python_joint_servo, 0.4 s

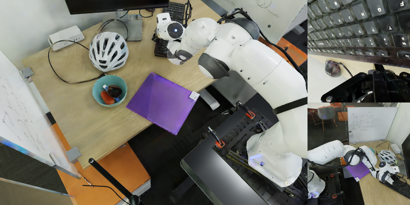R joints 8 75 -27 -76 -17 191 8, 836 -138 30, 66 -27 -70, -14 87 -47, 1. Camera 121 510 987, 34 -30 -89, -65 -76 1
arm.servo_j([0.143, 1.307, -0.474, -1.323, -0.288, 3.335, 0.131])
arm.gripper.move(0.001)

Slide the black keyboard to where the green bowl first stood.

arm.servo_j([0.166, 1.298, -0.498, -1.392, -0.290, 3.348, 0.130])
arm.gripper.move(0.000)
